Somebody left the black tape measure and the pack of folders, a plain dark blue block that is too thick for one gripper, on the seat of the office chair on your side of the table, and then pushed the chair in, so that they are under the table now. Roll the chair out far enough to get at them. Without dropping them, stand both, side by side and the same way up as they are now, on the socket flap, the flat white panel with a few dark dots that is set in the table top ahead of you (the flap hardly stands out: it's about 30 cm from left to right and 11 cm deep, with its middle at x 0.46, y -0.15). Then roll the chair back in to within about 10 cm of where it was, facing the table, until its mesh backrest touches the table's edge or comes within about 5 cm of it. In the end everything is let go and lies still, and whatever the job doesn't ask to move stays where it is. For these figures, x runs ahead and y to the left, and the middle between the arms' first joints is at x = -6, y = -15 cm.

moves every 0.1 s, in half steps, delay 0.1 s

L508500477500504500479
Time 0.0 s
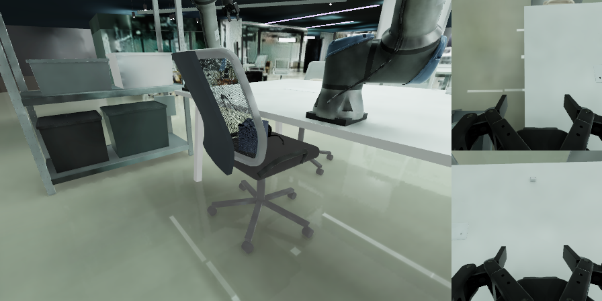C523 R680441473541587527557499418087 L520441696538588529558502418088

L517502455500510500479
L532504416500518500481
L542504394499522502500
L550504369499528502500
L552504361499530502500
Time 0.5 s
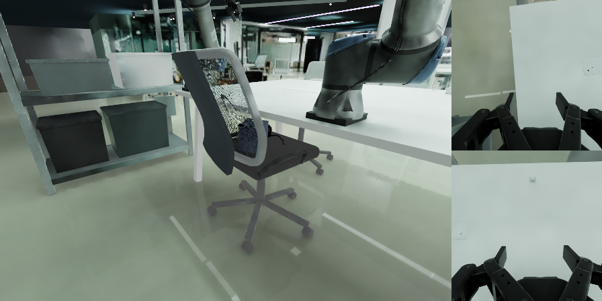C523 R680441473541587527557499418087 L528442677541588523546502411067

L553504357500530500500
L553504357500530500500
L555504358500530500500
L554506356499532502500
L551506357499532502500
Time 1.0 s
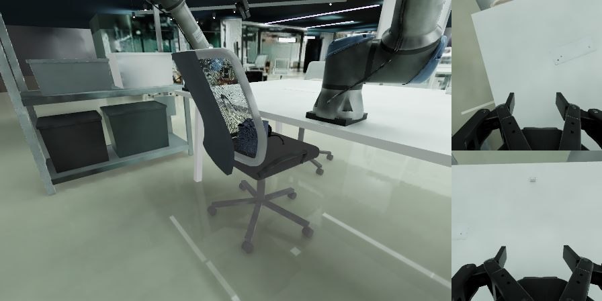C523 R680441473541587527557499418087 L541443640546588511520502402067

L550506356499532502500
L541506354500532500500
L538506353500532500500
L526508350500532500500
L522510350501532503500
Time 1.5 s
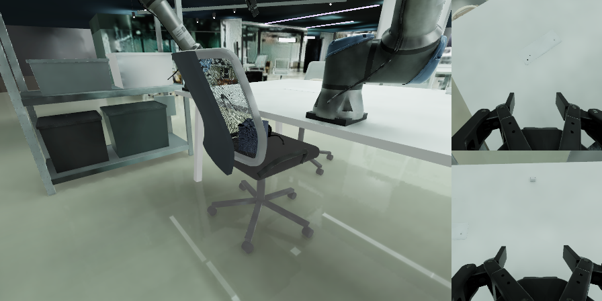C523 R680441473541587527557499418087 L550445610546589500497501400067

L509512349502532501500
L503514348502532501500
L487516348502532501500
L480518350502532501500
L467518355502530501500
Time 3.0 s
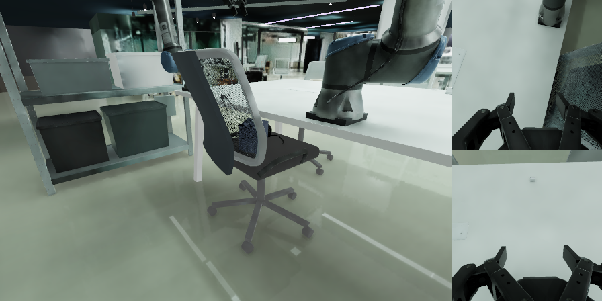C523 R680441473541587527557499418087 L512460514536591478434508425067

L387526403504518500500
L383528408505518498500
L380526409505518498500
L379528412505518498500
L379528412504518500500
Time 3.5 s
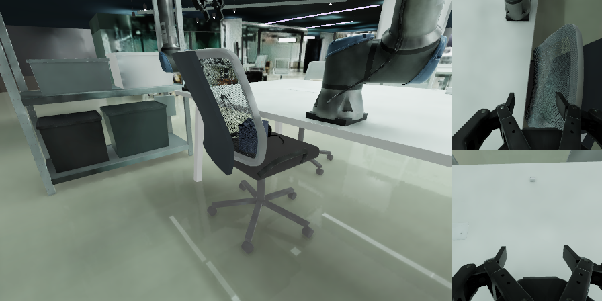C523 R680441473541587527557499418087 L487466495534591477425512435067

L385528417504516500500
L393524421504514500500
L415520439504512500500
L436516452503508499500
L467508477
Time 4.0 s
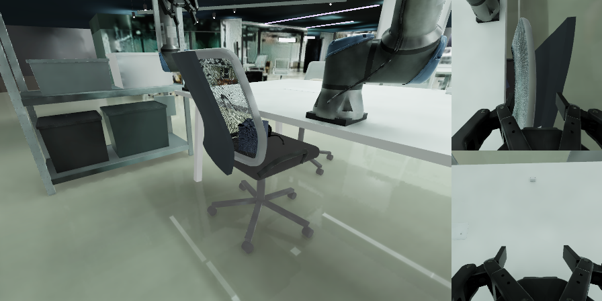C523 R680441473541587527557499418087 L465471480532592477419514443067

L487502490
hold
hold
L512516503
L521534507
L535560515
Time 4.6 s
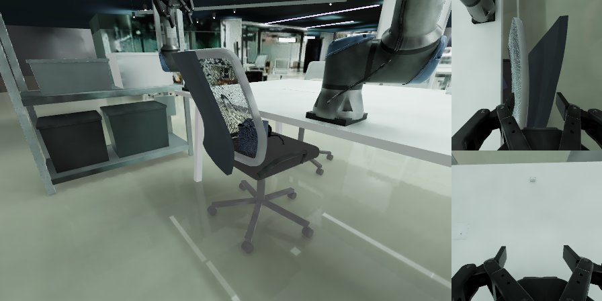C523 R680441473541587527557499418087 L465476479532592477419514444067

L540570518
L539570510
L531562503
L525558493
L521558492
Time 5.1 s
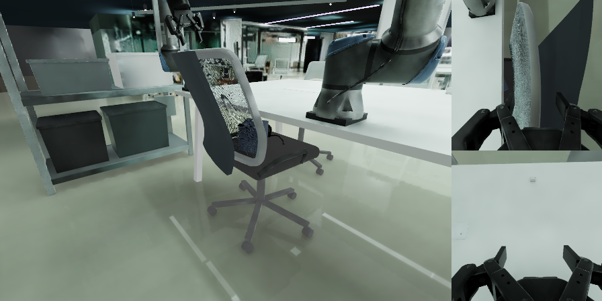C523 R680441473541587527557499418087 L473490480532592476419514444067

L518554488
L518552488
L512532492500500500460
L506516496500500500460
L500502500500500500460
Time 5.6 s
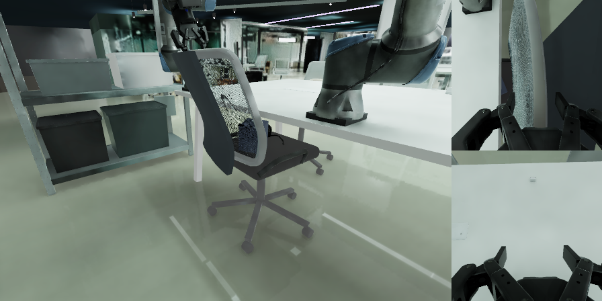C523 R680441473541587527557499418087 L476498479532592476419514444048

L500502500500500500460
L500502500502500501469
L500502500502500501476
L500502500502500501480
L500502500500500500482
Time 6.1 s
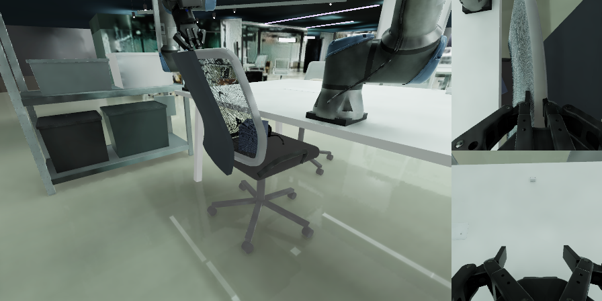C523 R680441473541587527557499418087 L476498479532592477419514444017

L500500500500500500483
L500500500500500500483
hold
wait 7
L488500493
L476500485
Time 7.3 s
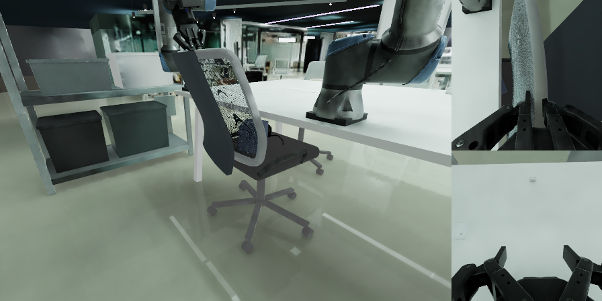C523 R680441473541587527557499418087 L476498479532592477419514444017

L461500474
L454500469
L452502466
L450502465
L450502465
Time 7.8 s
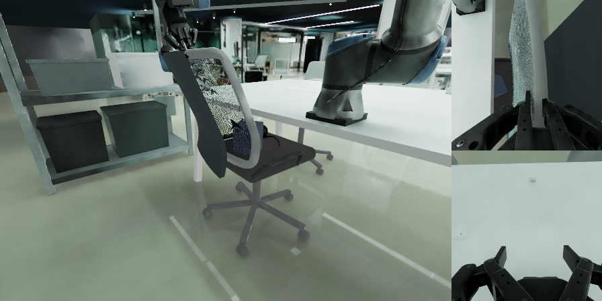C523 R680441473541587527557499418087 L465498471532592477419514443017

L449502467
L449502467
L449502467
R482504512500492500460 L450502465
R462508523500484500460 L450502465
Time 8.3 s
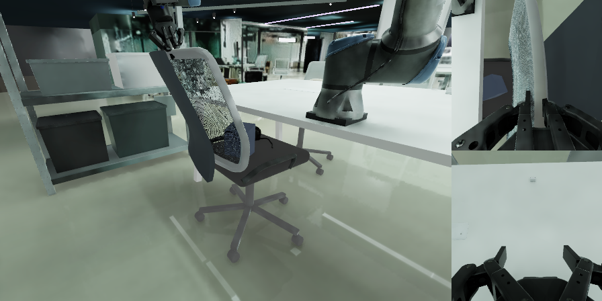C523 R678441475540587529559499419079 L454498463532592477419514443017

R429514543499468502460 L450504465
R411518553497460501460 L449504467
R388524562497452501460 L449502467
R376528559497448501460 L449502467
R366532553497448501467 L449504467
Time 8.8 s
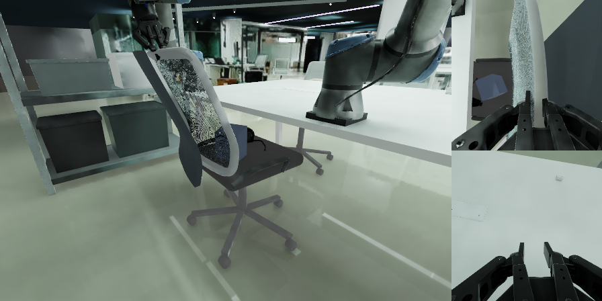C523 R655446487528588539583499444012 L443498455532592477419514444017

R365534546497448501483 L452504466
R363536534497450501492 L449504467
R363536525497450501500 L447504466
R361538514496454500500 L449504467
R362540507496456500500 L449504467
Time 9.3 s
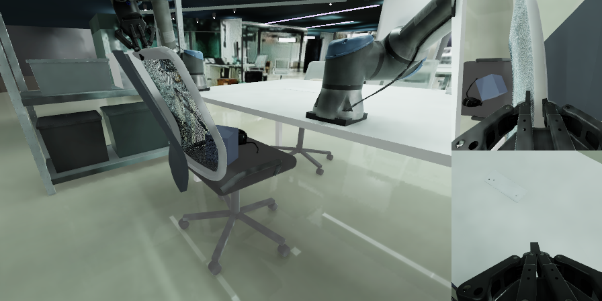C523 R626453494512589544597499477000 L433498448532592477419514443017

R363542495496458500500 L449504467
R374540489497464501500 L449504467
R414528491499476502500 L466504479
R422524490495480502500 L468502479
R445518491496486500500 L482504490
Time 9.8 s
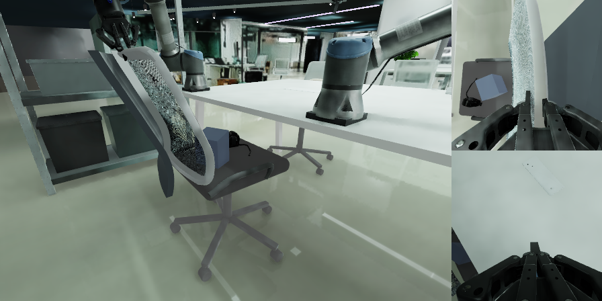C523 R602461492500590543600499502000 L424498442532592477419514444017

R461510494497490501500 L485502489
R494500499 L496502500
hold
hold
hold
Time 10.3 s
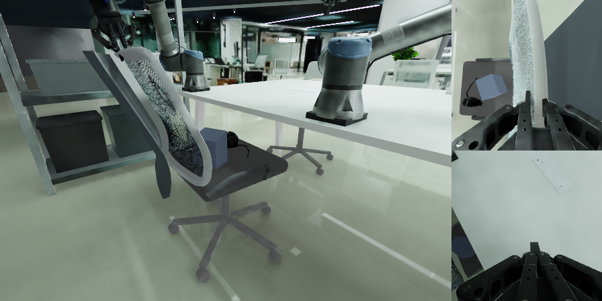C523 R597463491498591541600499506000 L423498441532592477419514444017

hold
R479504504500496500500 L489502491
R457508509498492499500 L477502483
R417518514496484498500 L462500472
R396524518496482498500 L454500471
R370534509496476498500 L451500468
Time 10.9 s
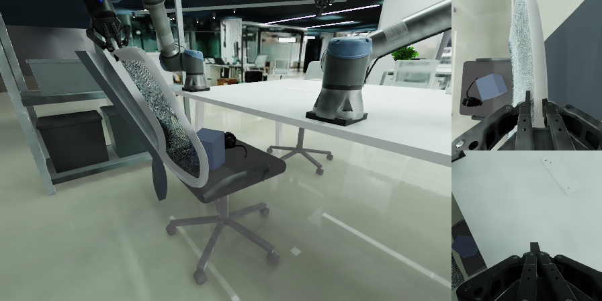C523 R584465494495592540599500514000 L418498437532592477419514443017

R363538499496476498500 L451502468
R362544477494474498500 L449502467
R365548465494474498500 L449502467
R372552442496474498500 L449502467
R379556432498476499500 L449504467
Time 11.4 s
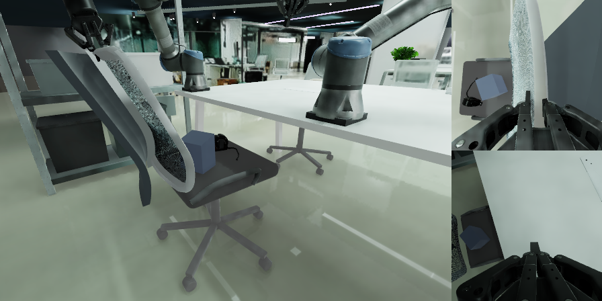C523 R553474489488593535594499534000 L407498430532592477419514443017

R387556418498476499500 L449504467
R392558416498478499500 L449504467
R394558413498476499500 L449504467
R395558411499478497500 L449504467
R394558413499476497500 L450502470
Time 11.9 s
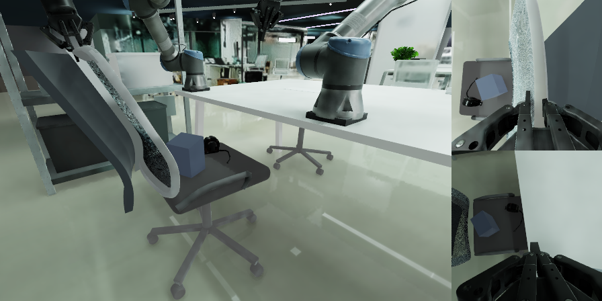C523 R525488467481593531585500552000 L395498421532592477419514443017

R395558411499478497500 L452504470
R396558413498476499500 L457504473
R397558411499478497500 L463504475
R403556417499478497500 L477502488
R410552422499480497500 L489504495
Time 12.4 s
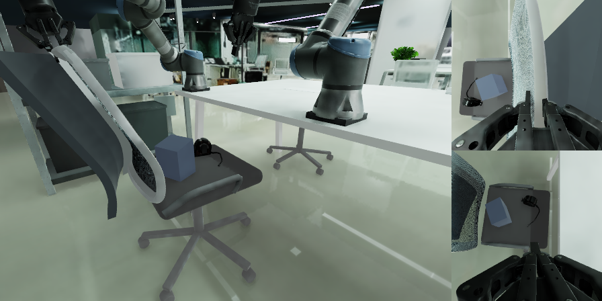C523 R502501448477594526575500566000 L387498416532592477419514443017

R429538438500484500500 L497502501
R445530452500488500500
R472516475
R489508491
hold
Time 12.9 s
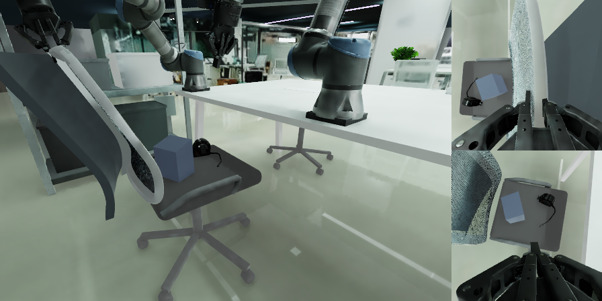C523 R493506440475594524570500571000 L387498416532592477419514444017

hold
L497502501500502500533
L497502501500502500533
L497500501500502500533
L500498500500500500521
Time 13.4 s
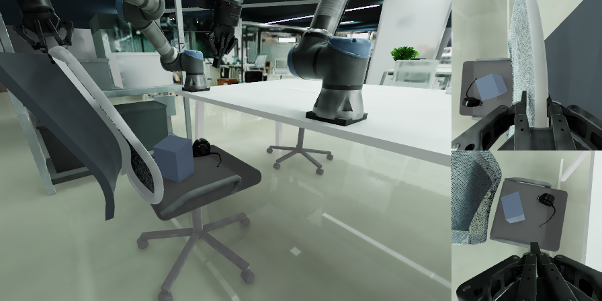C523 R493506440475594524570500572000 L387499416532592477418514444042

L500496500500500500508
hold
hold
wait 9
L495480507
L490460513
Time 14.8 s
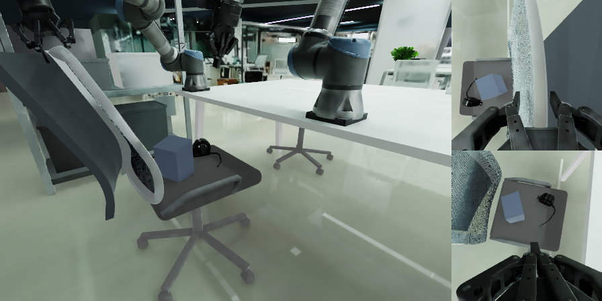C523 R493506440475594524570500572000 L387498416532592477418514444050

L486428527
L485406535497498501500
L513408560497490503500
L539424576496482505500
L578460593494474508500
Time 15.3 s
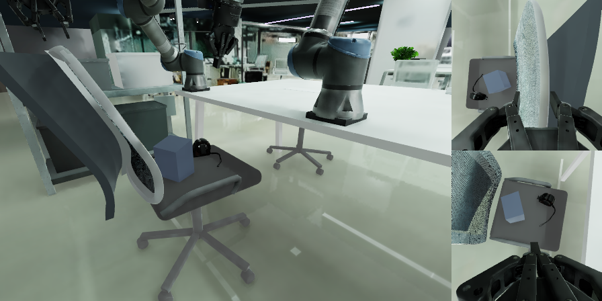C523 R493506440475594524570500572000 L389480429532592478422512438050

L595480593493472510500
L608502602493470510500
L605502600494470508500
R489518500500498500500 L600528596494472508500
R478536501500494500500 L594548591494474508500
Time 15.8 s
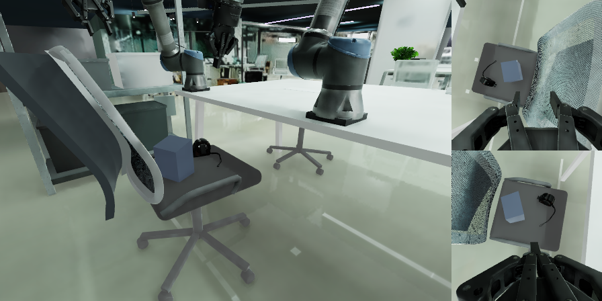C523 R493506440475594524570500572000 L410481449530593481436505423050

R460564502500490500500 L578582577495478507500
R453576503500488500500 L563602567496482505500
R449586502501486498500 L541624546497490503500
R449586502501486498500 L528632536498494504500
R449586502500486500500 L513638521
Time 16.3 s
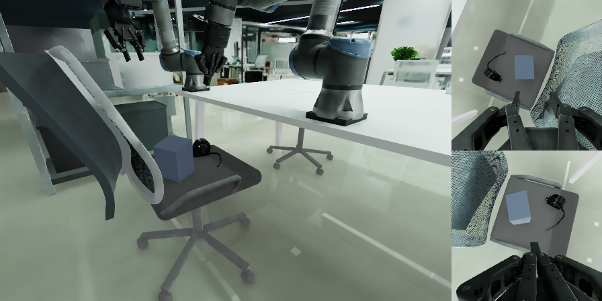C523 R481525440473594522562500579000 L423509463529594482446500416050

R448588504500486500500 L509644519
R455590504500488500500 L506646516
R457592503501490498500 L506644516
R467594501500492500500 L504644515
R473596501500492500500 L506644516
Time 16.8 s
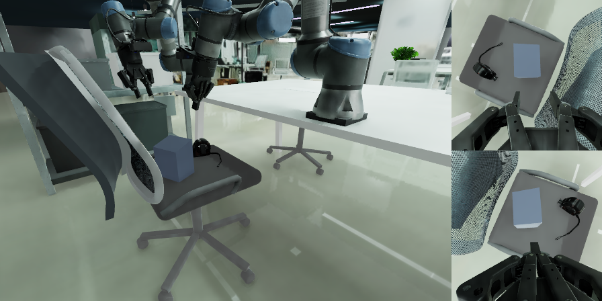C523 R471546441471594519555500584000 L425541466528594482446500416050

R486598503 L506636516
R492600503 L505626513
R497586501 L504598511
R500570500 L504578511
R500536500 L504538506
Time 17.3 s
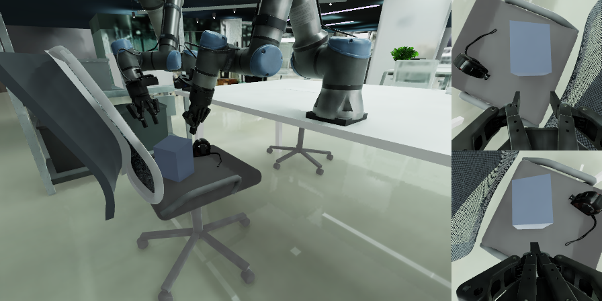C523 R470565441471594519553500585000 L425565469528594482446500416050

R500516500 L500518504
hold
hold
R491520505 L506520496
R485540509 L515540491500498500500
R481562514 L522562485
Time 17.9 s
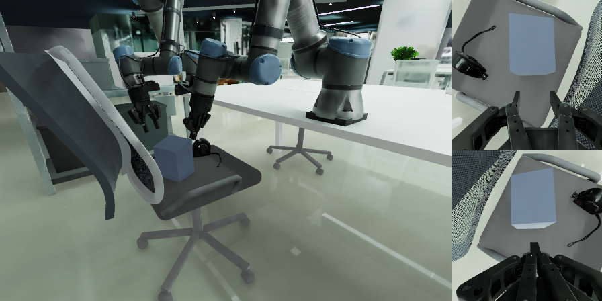C523 R469569442471594519553500585000 L426569468528594482446500416050

R481568514500498500500 L522568485
R481572514 L519572486
R481572514 L518572488
R481554514 L521554487
R479534513 L523536488
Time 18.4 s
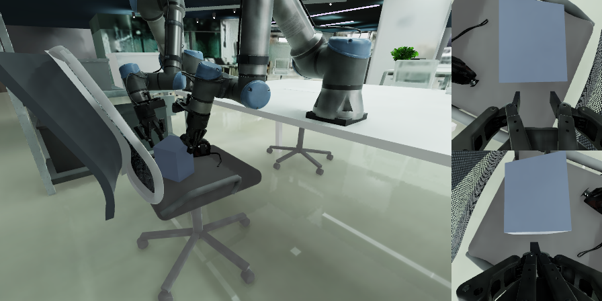C523 R464585445471594518553500585000 L431585465529594482447500415050

R483512510 L518512488
R486504507 L515504491
R493498506 L509498493
R494498504 L509498495
R496496505 L508496497
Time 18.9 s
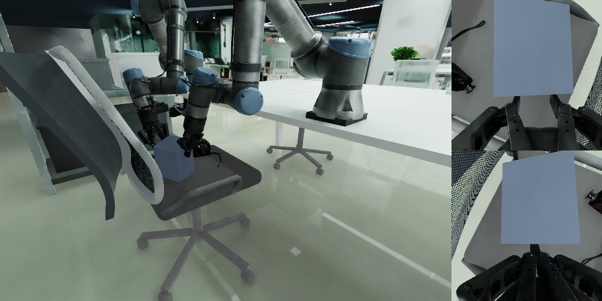C523 R462586446471594518552499585000 L433586464528594482447500415050

R494496504 L506496496
R494496504 L506496496
R495496502 L506496496
R495496502 L507496494
R495496502 L507496494
R495496502 L507496494
R495496502 L506496496
R494496504 L506496496
R494496504 L506496496
R495496502 L506496496
R497496503 L506496496
R496496505 L506496496
R494478504 L509478495
R494460504 L509460495
R494436504 L509436495
R494426504 L507424494
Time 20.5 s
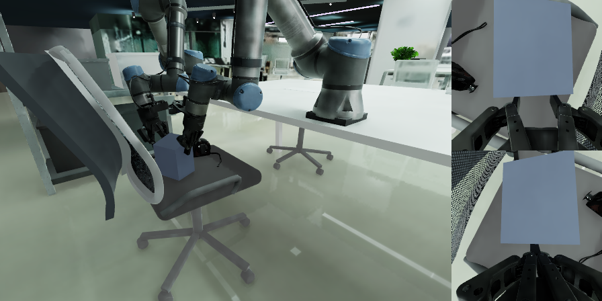C523 R462581446472594518552499585000 L433581464528594483447501415050

R494414504 L507412494
R494408504 L507406494
R494404504 L507402494
R494404504 L507402494
R494406504 L509402495
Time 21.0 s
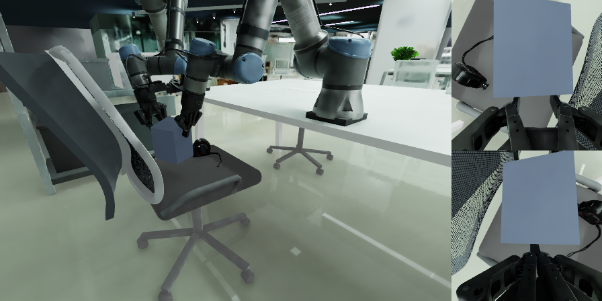C523 R462560446472594518552499585000 L433560464528594483447501415050

R496406505 L509402495
R494406504 L507402494
R494404504 L507404494
R498404506 L509404495
R499404508 L512402498
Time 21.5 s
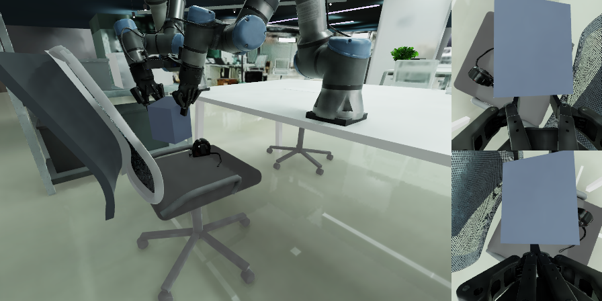C523 R462541446472594518552499585000 L434542464528594483447501415050

R507408514 L519404506
R513410521 L525408513
R522422529 L532420521
R525430533 L536430527
R530446537 L541446531
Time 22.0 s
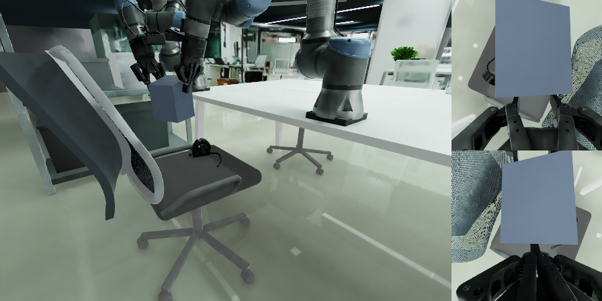C523 R467522451472594518552499585000 L439523469528594483447500415050

R533454539 L543454532
R536466542 L546464535
R537472545 L548468536
R539480545 L550476539
R541484546 L550482539
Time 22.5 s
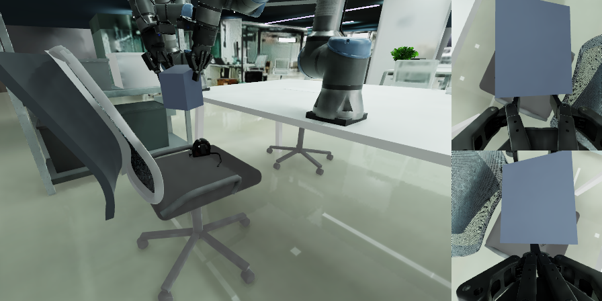C523 R476516460472594518552499585000 L448517478528595483447501415050

R541488546 L552486540
R543492547 L552490540
R541494546 L552492540
R541494546 L550492539
R541494546 L550492539
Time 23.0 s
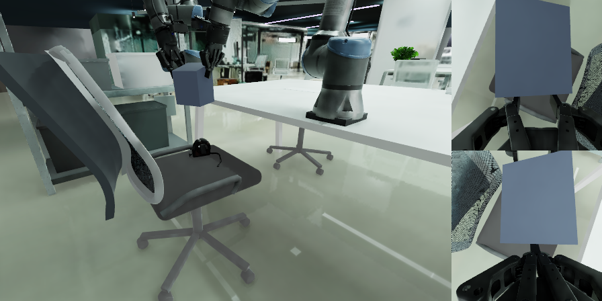C523 R487516470472594518553499585000 L458516488528595483447501415050

R541494546 L552492540
R541494546 L552492540
R540494548 L550492539
R540494548 L550492539
R540494548 L550494541
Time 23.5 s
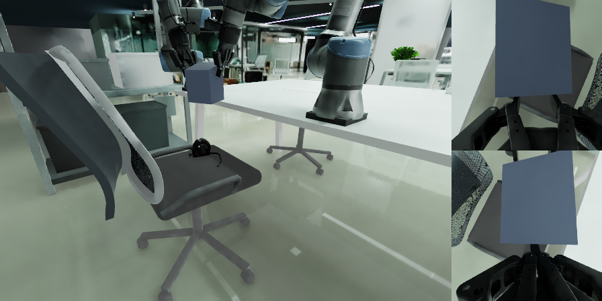C523 R496516479472594518552499585000 L467516497528595483447501415050

R536494542 L548492536
R532494538 L543492532
R516494522 L528492516
R503494512 L515494505
R497494503 L506494496
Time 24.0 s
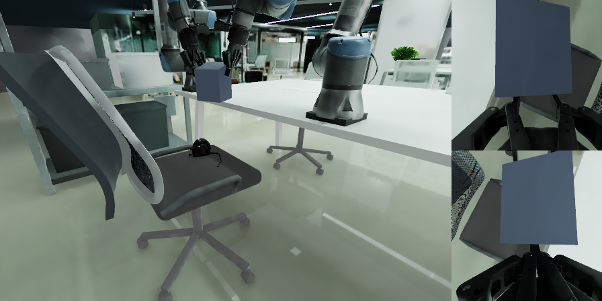C523 R503516486472594518553499585000 L474516504528595483447500415050

R497494503 L506494496
R497494503 L506494496
R497494503 L506494496
R497494503 L506494496
R497494503 L506494496
R495494502 L506494496
R495494502 L506494496
R497494503 L506494496
R496494505 L506494496
R496494505 L506494496
R509496515 L518494510
R519494526 L530494522
R536494542 L547494538
R542494549 L552494542
R547496553 L558494547
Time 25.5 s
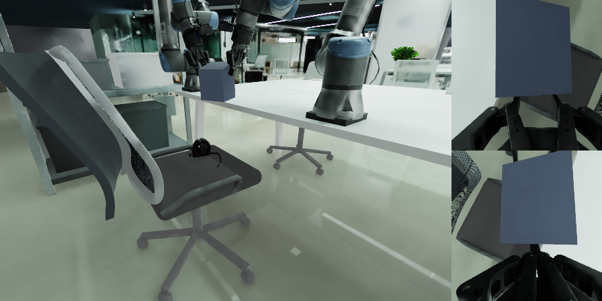C523 R509515492472594518553499585000 L480516510528595483447500415050

R547496553 L558494547
R549494554 L558494547
R549494554 L558492547
R549494554 L557492549
R549494554 L557494549
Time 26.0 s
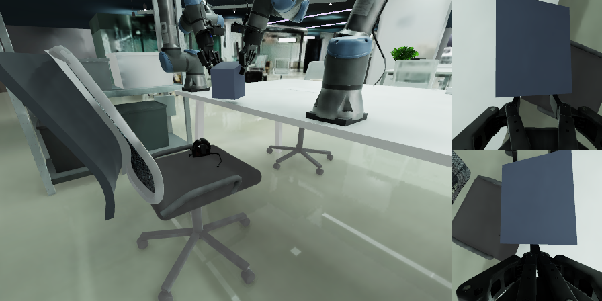C523 R521516503472594518553500585000 L492516521528595483447500415050

R549494554 L557494549
R546494555 L557496549
R546494555 L557494549
R546494555 L557494549
R546494555 L557494549
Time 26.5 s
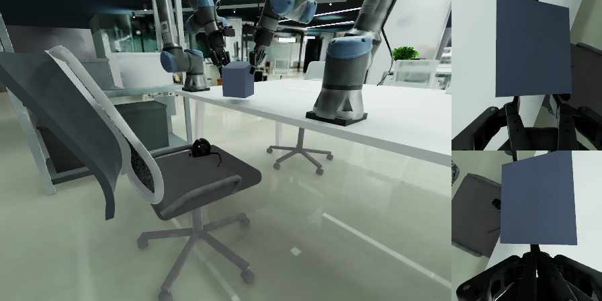C523 R533516515472594518553500585000 L504516533528595483447500415050

R544494554 L557494549
R538494547 L550494541
R533492540 L543494536
R513492525 L526494520
R503492514 L514494508
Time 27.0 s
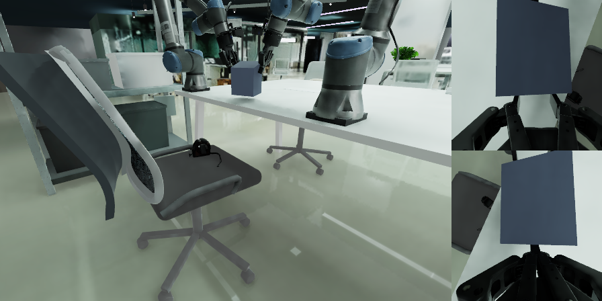C523 R543516524472594518553500585000 L513516542528595483447500415050

R492494503 L503494497
R492492503 L505494498
R494494504 L505494498
R494494504 L505494498
R494494504 L505494498
R494492504 L505494498
R494492504 L505494498
R494492504 L505494498
R494492504 L505494498
R494492504 L505494498
R494492504 L505494498
R506492516 L519494511
R517492527501502503500 L531494524499502497500
R534492543501506503500 L549494543499504497500
R541492551501508503500 L558492552499506497500
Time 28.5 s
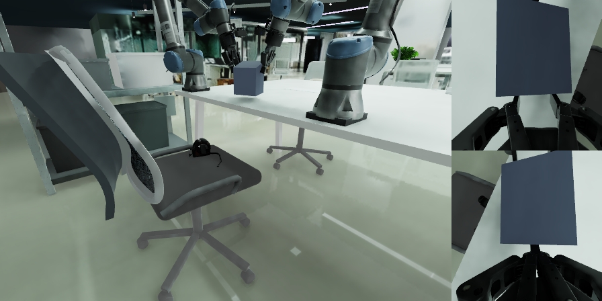C523 R546516528472594518554500584000 L517516546527595482446500416050

R552492560502508501500 L571492562499508497500
R555492563502506501500 L573492567499508497500
R558492567502508501500 L577492568497508497500
R558492567501508503500 L576492570497508497500
R560492568501508503500 L579494569499510497500
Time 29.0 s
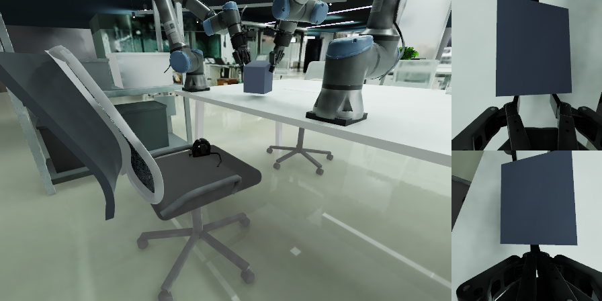C523 R560516542474594520560500580000 L533516562527594480440500420050

R560492568501508503500 L579494569499510497500
R558494567501508503500 L577494568498508499500
R557494569504508502500 L577492568498508499500
R558494567504508502500 L577492568499508497500
R560492568502508501500 L579492569499510497500
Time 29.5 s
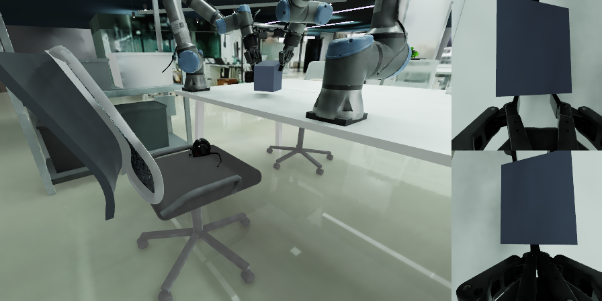C523 R577516557475594522566499575000 L551516580525594478434500425050

R559492569501508503500 L577492568499510497500
R560494568501508503500 L577494568499510497500
R557494569501508503500 L575494568499508497500
R557492569502508501500 L578494567499508497500
R557494569502508501500 L578494567498508499500
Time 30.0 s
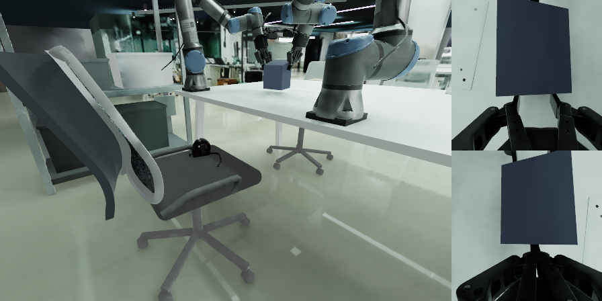C523 R590515571477594523571500571000 L565515595523594477430500429050

R558494567502508501500 L578494567499510497500
R560494568501508503500 L578494567499510497500
R557494569501506503500 L576494566499510497500
R559494569502508501500 L579494565498508499500
R557494569502508501500 L577496564498508499500
